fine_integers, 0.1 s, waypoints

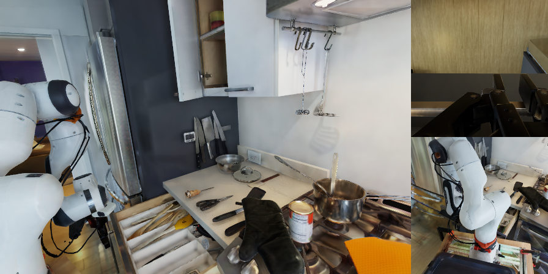R 296 306 -88, 7 -3 -100, 34 94 0, 23. Camera -3 -570 566, 75 61 -24, 61 -79 -9
29621,30551,-8780,5297,30259,-208,2259

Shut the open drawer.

35915,28206,-8719,5136,29834,-271,2209
